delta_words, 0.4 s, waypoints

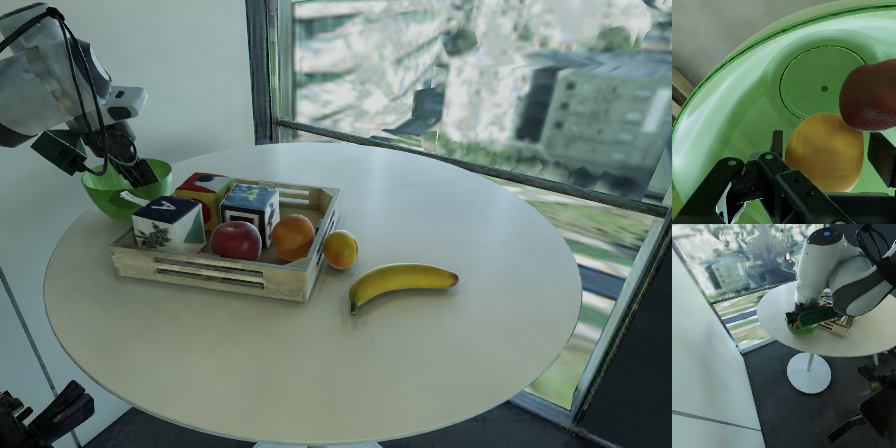R -353 366 739, 23 94 26, -74 0 67, 65. Camera 398, 2 50 87, 100 -3 0

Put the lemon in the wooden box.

R right 1 up 2 near 1 close 5
